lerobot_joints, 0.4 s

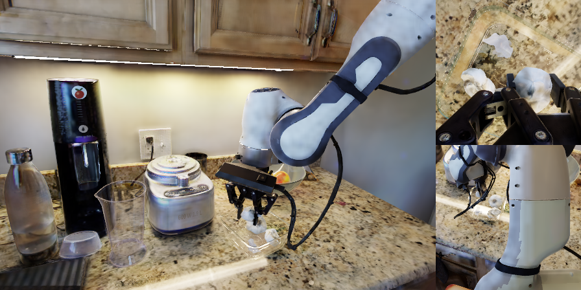R joints 19 41 14 -105 -20 148 98, 543 352 82, 3 0 -100, 79 62 3, 42. Camera 65 670 465, 87 -40 -30, -40 -91 5
{"j1.pos": 19.1, "j2.pos": 40.9, "j3.pos": 14.4, "j4.pos": -105.4, "j5.pos": -19.6, "j6.pos": 148.0, "j7.pos": 97.8, "grip.pos": 48}

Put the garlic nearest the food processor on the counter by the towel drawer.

{"j1.pos": 10.5, "j2.pos": 27.3, "j3.pos": 17.9, "j4.pos": -119.2, "j5.pos": -14.3, "j6.pos": 147.0, "j7.pos": 89.3, "grip.pos": 2}
